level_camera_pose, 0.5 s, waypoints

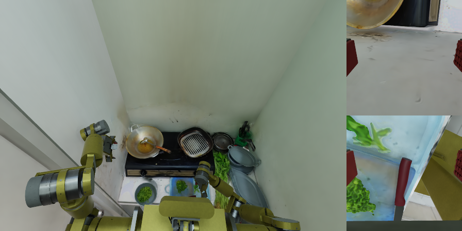R 179 1241 366, 2 100 -9, 33 -9 -94, 83. L -367 932 511, 3 95 30, 0 30 -95, 83. Camera 1361, 0 76 65, 100 0 0
R545810342502600491533491406083 L408733378503595530500530405083

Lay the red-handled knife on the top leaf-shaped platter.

R536811337502600492522492403083 L409733377
